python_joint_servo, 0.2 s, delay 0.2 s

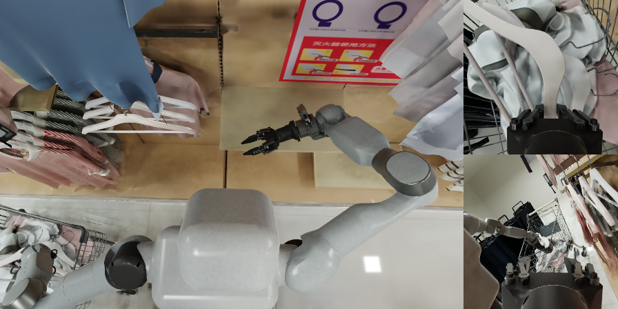R joints 59 38 -121 91 103 -3 -76, 385 -76 290, -28 93 -25, 84 10 -53, 64. L joints 110 -28 -36 -56 -103 24 -17, -11 806 -188, -7 39 -92, 84 -47 -26, 24. Camera -9 -47 1312, 34 2 -94, 2 -100 -1
right.servo_j([1.038, 0.656, -2.104, 1.596, 1.804, -0.048, -1.318])
right.gripper.move(0.064)
left.servo_j([1.927, -0.488, -0.630, -0.973, -1.804, 0.424, -0.305])
left.gripper.move(0.024)

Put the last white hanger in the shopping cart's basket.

right.gripper.move(0.065)
left.servo_j([1.890, -0.488, -0.597, -0.944, -1.797, 0.434, -0.294])
left.gripper.move(0.000)
